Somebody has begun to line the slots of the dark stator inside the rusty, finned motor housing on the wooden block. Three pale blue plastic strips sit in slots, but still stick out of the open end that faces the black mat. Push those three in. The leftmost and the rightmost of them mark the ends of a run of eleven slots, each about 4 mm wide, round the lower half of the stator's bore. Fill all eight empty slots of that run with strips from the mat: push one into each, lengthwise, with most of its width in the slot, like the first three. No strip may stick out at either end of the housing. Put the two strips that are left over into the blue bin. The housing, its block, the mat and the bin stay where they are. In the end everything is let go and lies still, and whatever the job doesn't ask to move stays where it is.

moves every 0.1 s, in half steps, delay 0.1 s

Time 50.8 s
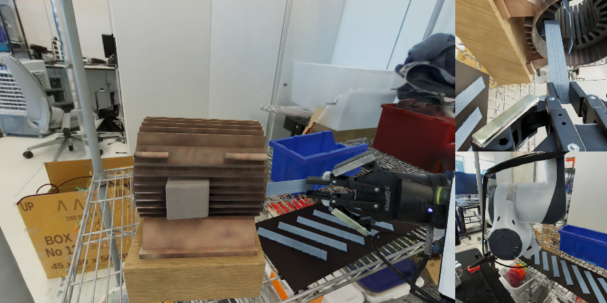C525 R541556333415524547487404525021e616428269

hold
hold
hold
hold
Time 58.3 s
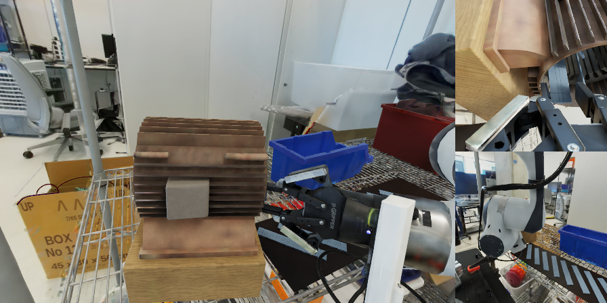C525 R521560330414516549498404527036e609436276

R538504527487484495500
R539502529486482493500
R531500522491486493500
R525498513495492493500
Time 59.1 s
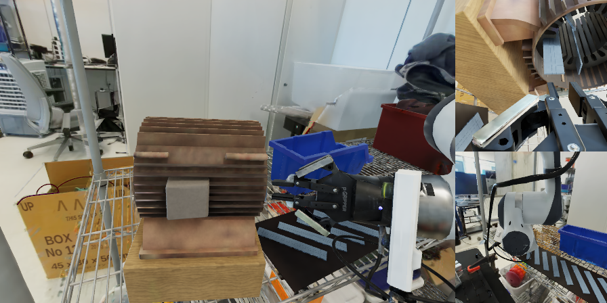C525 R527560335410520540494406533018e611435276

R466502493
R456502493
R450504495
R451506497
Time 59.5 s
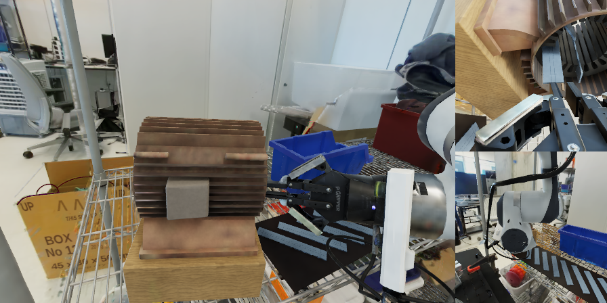C525 R523559334410520539493406534015e610435275

R452508499
R454510500
R468514503
R482516503
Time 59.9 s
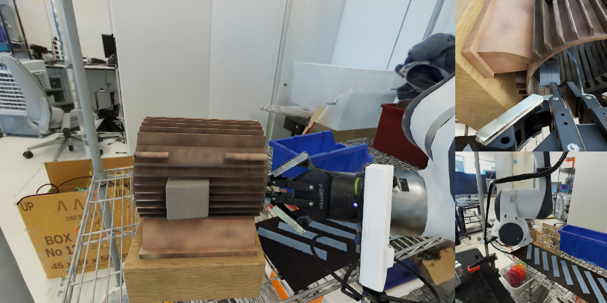C525 R515558333410521538493406534015e606435275

R493518505
R501518506
R523516503
R546510500
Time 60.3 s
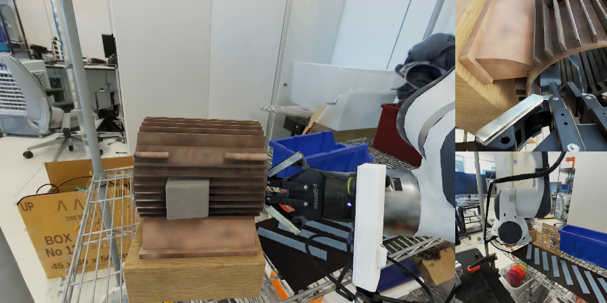C525 R514558333410521538493406534015e605435275

R574508505497502499521
R596506505494502501521
R606504505490502502518
R605500507483504507508
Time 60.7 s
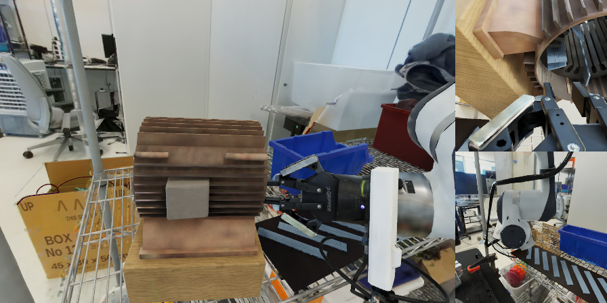C525 R523561336411524540492407536032e609435276

R602498509480506509500
R598496510478506509500
R571492502482504508500
R571492502482504508500
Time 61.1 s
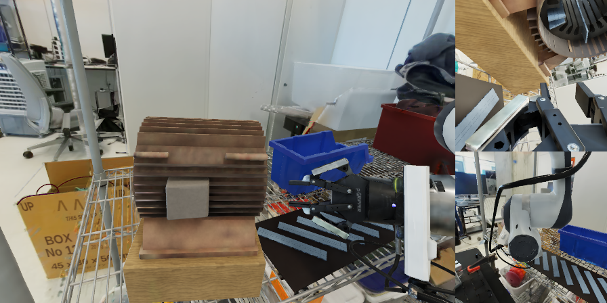C525 R538564340413526542495411545036e615436277

R573494503480504509500
R584496508476504510500
R570492507482504508500
R575492512480504509500
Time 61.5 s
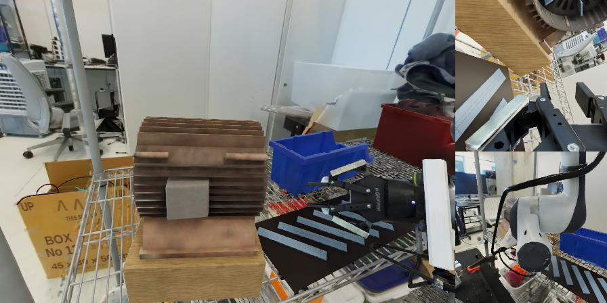C525 R548566343414528543499416554036e619436277

R575494513480504509500
R583498517476504510500
R566496513482504508500
R572498515480504509500
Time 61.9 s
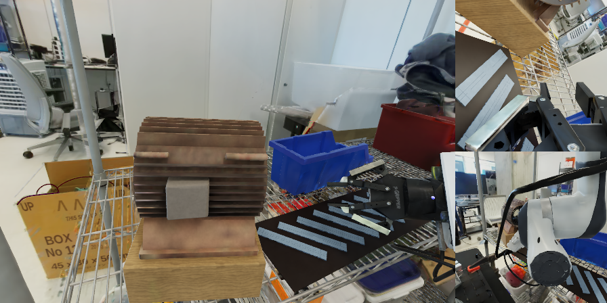C525 R560568346415531543503422562036e623436277

R572502515478504509500
R581506517476506510500
R565504516482504510500
R570508516481504510500
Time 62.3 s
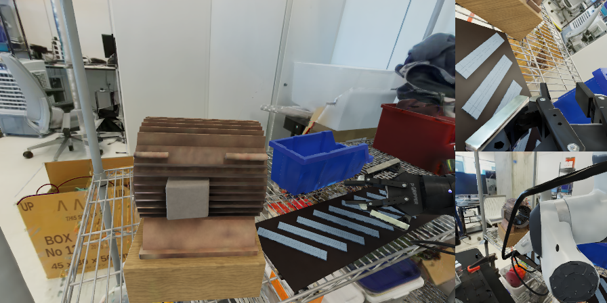C525 R571569350416533544508429569036e626436277

R572512515478504509500
R580516520474506511500
R565512516480504509500
R568514517481504510500
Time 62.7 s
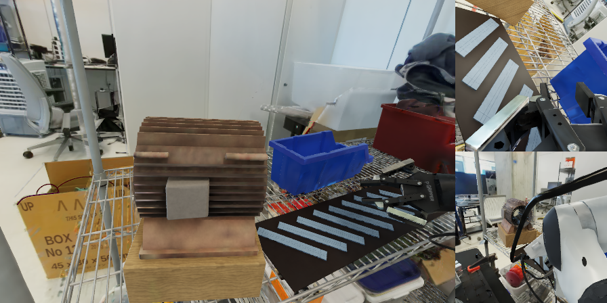C525 R583570353418536544513436576036e630437277

R570516516478504509500
R580518518474506511500
R565514514481504510500
R567514515481504510500
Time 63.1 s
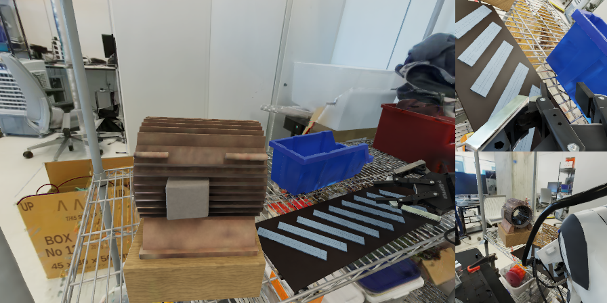C525 R594573357419539544518444581036e633439278

R570516516479504511500
R580520518474504511500
R565516514480502509500
R568516517478504509500
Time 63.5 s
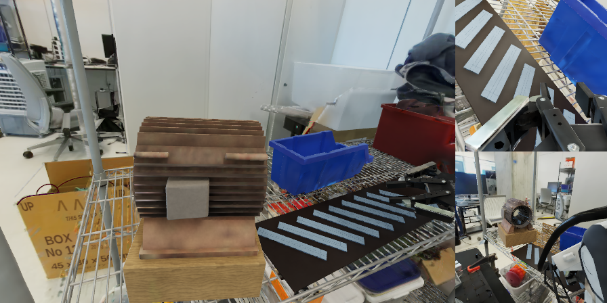C525 R605575360420541544523453585036e636442279

R571518518476504510500
R580520518474504511500
R565516514481502510500
R569518514479504511500
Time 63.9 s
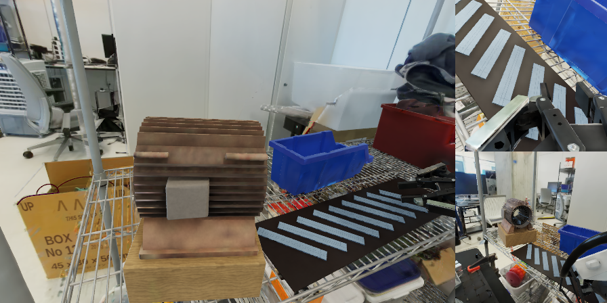C525 R616577364421543543528462588036e640445280

R572522515476504510500
R581524517474504511500
R565518514478502509500
R569520514478502509500
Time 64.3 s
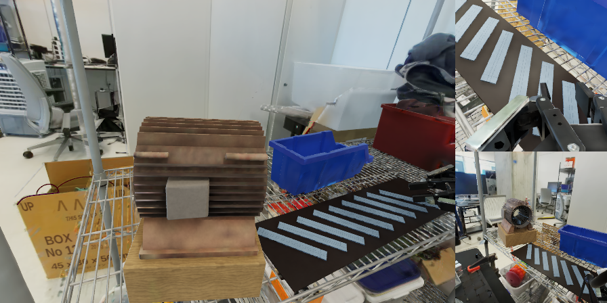C525 R627579368422545542533472590036e643450282

R572522515476504510500
R581524517473504509500
R566520511478502509500
R570522511478502509500
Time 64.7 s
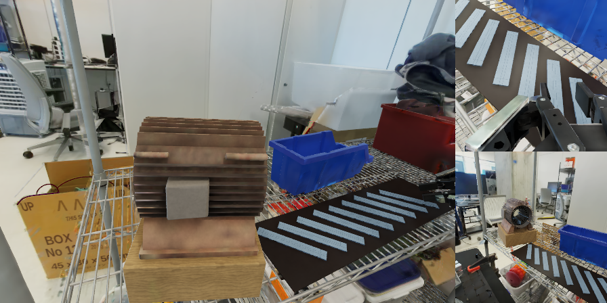C525 R638581372422548541537482591036e647455283

R570526511476504510500
R571526513476504510500
R553522508482500508500
R543528503483498507500
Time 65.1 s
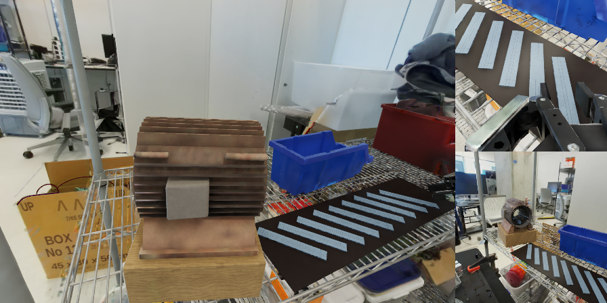C525 R648583375423549540542491591036e650461284

R535530500485498506500
R530532498485498506500
R524526494488498507500
R515526489492496506500
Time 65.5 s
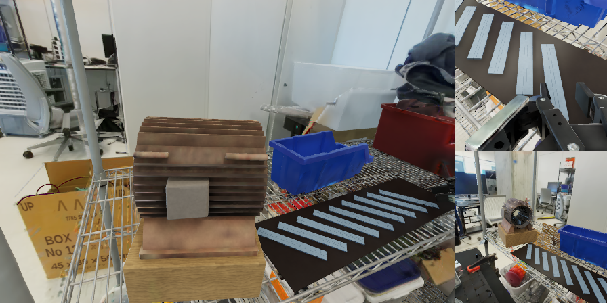C525 R653586377423550539543496590036e652466285

R510526487493496505500
R504526485493494505500
R503526486493494505500
R503524486493494505500
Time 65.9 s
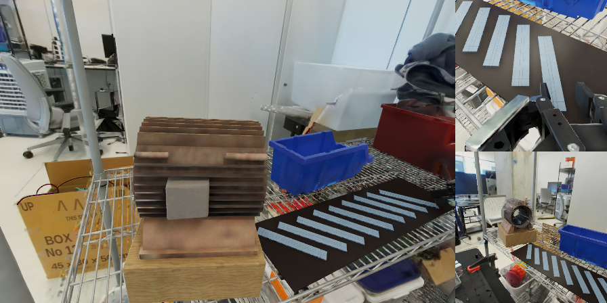C525 R655589378423550539544497590036e653470285

R502524484495496504500
R502518484495496504500
R502512484495496504500
R503506486495496504500
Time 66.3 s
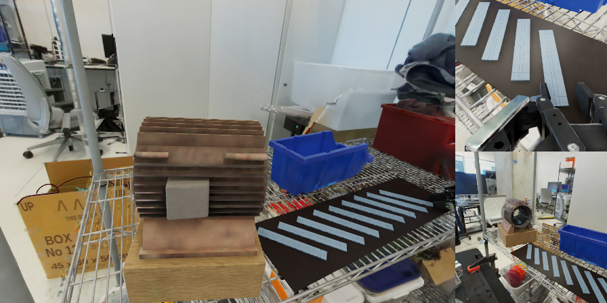C525 R655592378423550538543498590036e654473286

R503506486495496504500
R502506484495496504500
R502506484495496504500
R502506484
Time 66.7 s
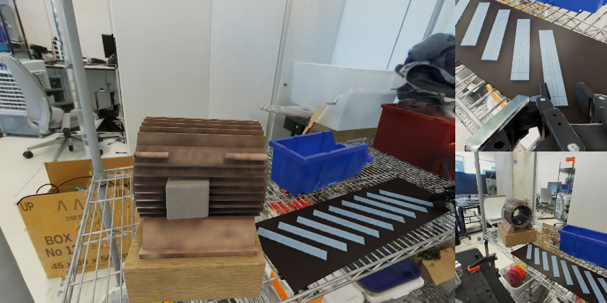C525 R655592378422550538543499590036e654473286

R502506488
R501506493
R500506496
R499506498
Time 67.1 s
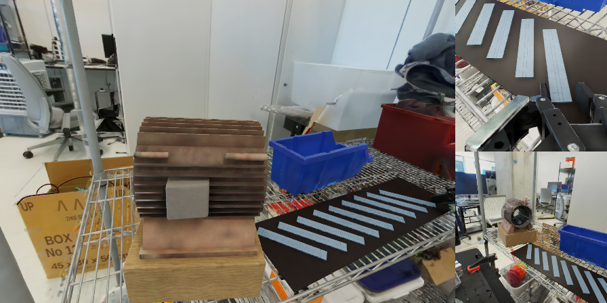C525 R655592376421549536542501591036e655474285

R499506498
R499504498
R499504498
R499504498
R499504498
R499504498
R499504498
R499504498
R499504498499500498464
R499504498499500498464
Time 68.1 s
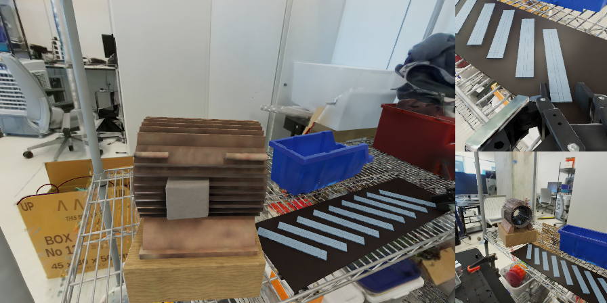C525 R655592376421549536542501591036e655474285

R499506498499500498468
R500506500499502498478
R500506500499502498478
R500506500499502498478
R500506500
R500506500
R500506500
R500506500
R500506500
R500506500
R500506500
R500506500
R495484498501502497490
R492460497
R466430482512498497490
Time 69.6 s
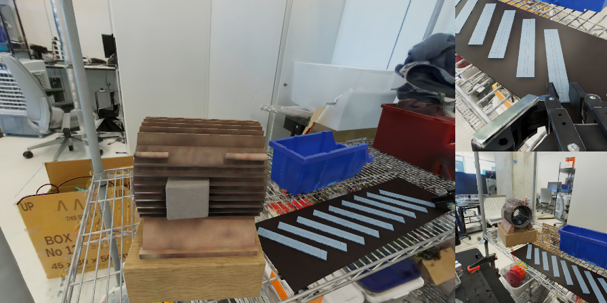C525 R655592376421549536541501591022e655473285

R439398469520494496490
R410370458531490496490
R427382466525494498490
R417374459530494498490
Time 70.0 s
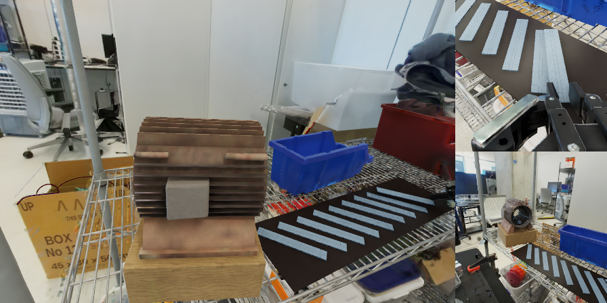C525 R650588373420549535538495592022e653467285

R410372452534494498490
R396366445541494500490
R418388457532498499490
R414386452534496498490
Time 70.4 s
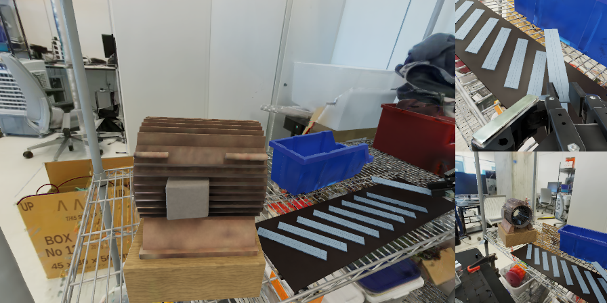C525 R636575367418545536531481593022e648451281

R407384451538496497490
R404388450540496498490
R407396451540496496490
R412402453538496497490
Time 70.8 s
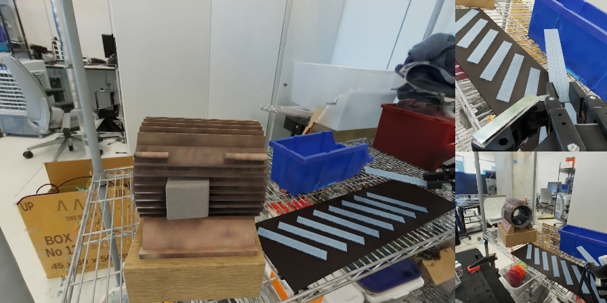C525 R622565360417540538526467591022e643440275

R440418467530500498490
R442424471530500498490
R437428470532498497490
R428428468534498498490
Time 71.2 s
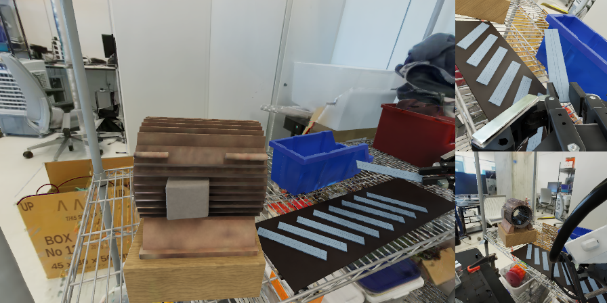C525 R612559354416537539521456587022e639432271

R442436477528500499490
R439442474530498498490
R434448474533498497490
R426450469536498498490
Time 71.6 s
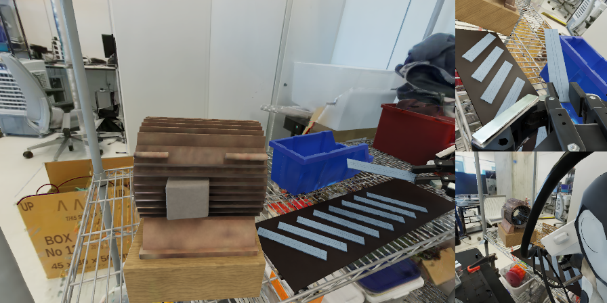C525 R601556348414533539517446583022e637429268

R440454478530500498490
R440462476530498498490
R439470478532498499490
R431476475537498499490
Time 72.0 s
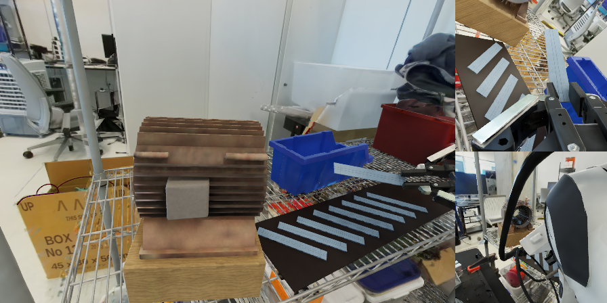C525 R591556342413530539512437576022e634427267

R445476484530500500490
R443480483531500502490
R439486485533498501490
R429492482536498502490
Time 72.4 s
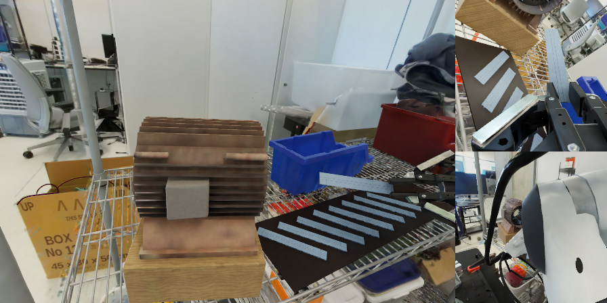C525 R581557337412528538507428569022e632427268

R444488491529500503490
R440490491528500503490
R439488495528500505490
R438486496528502505490
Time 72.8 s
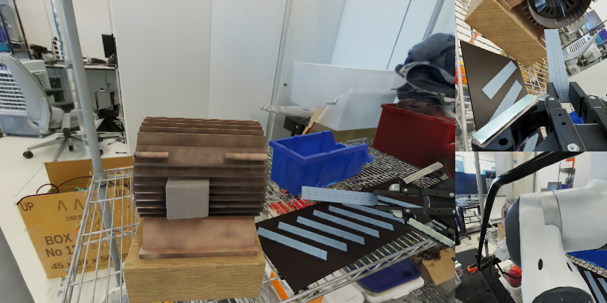C525 R572560332411526537503422562022e630429270

R449484502524502505490
R456480508519504505490
R463476516515506504490
R467472520513508505490
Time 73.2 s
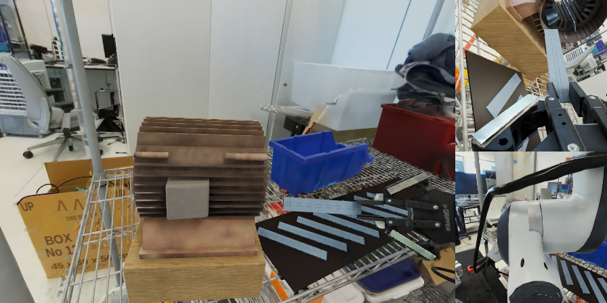C525 R562563328409523536501417556021e627432273

R472472521513508505490
R476472521511508504490
R481474521511508504490
R484474520511508504490
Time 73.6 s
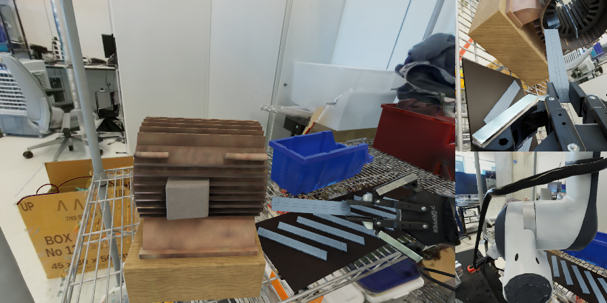C525 R558563327409522536502416555021e625432274

R485476522510508502490
R485476522510508502490
R490476522510508502490
R494476522510508502490
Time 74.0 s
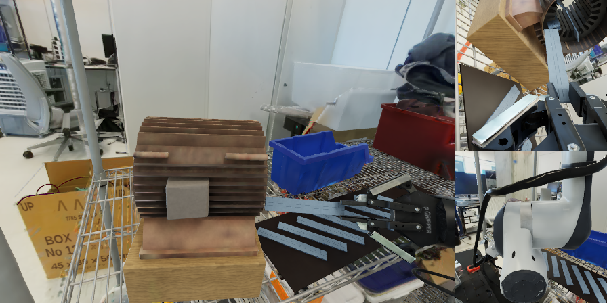C525 R555563327409521536502416554021e624433274

R499476524510508502490
R504476524510508502490
R504476524510508502490
R504476524510508502490
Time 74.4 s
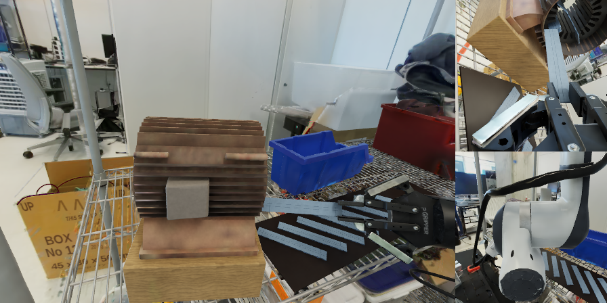C525 R554563327409521536502416554021e624433274

R502476521508506503490
R502476514505504502490
R502480510
R501486506
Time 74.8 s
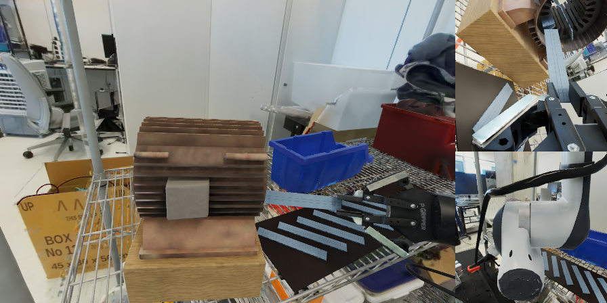C525 R554561329410519540504414551021e624433274

R500490500
R500496496
R499500494
R499502494
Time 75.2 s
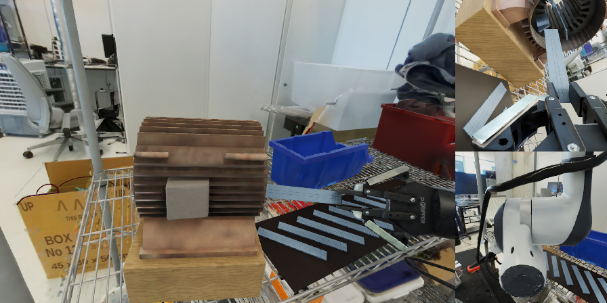C525 R554559330410518540504413550021e623432273

R500502496
hold
hold
hold
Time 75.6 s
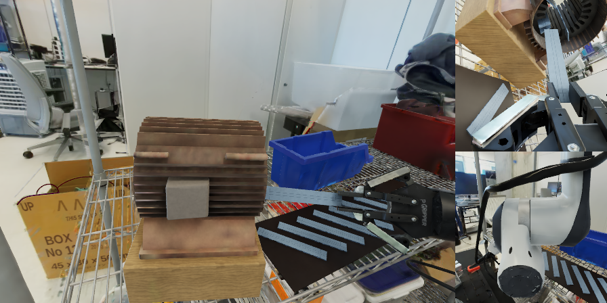C525 R554560329410519540504414550021e623432273

hold
R483502501
R469502498
R466504497
R461504495498496501490
R465508493
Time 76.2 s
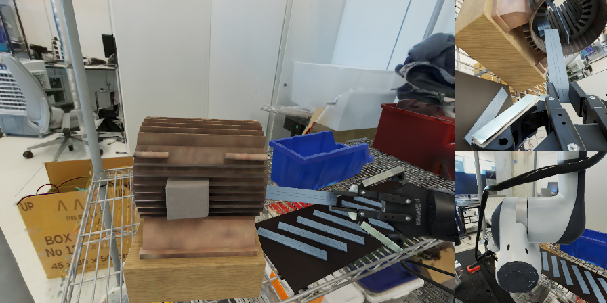C525 R551559329410518540505414551021e622432273

R469510498
R478510501
R481512502
R481514502
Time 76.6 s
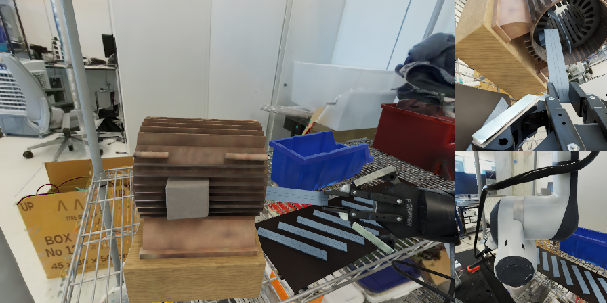C525 R547559328410517539505414551021e620432273

R479516502
R477516501
R477518501
R481518502
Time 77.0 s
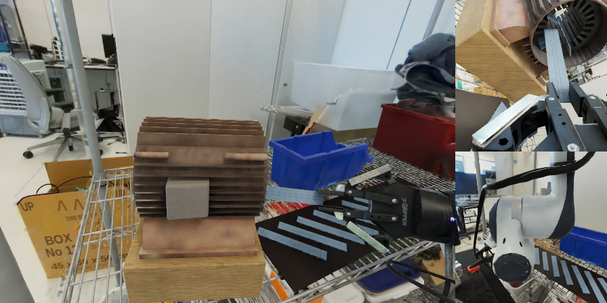C525 R544558328410517539506414551021e619432273

R488518503
R493520505
R496518506
R496518506
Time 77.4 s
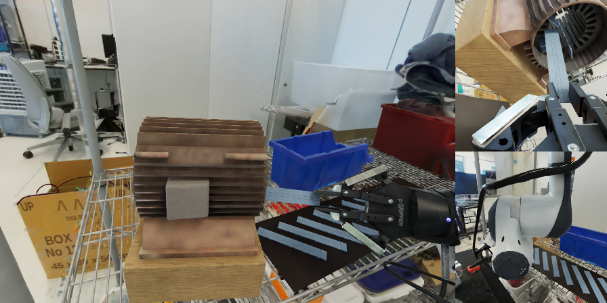C525 R543558327409517539506414552021e618432273

R496516506
R496514506
R498510505
R500506504
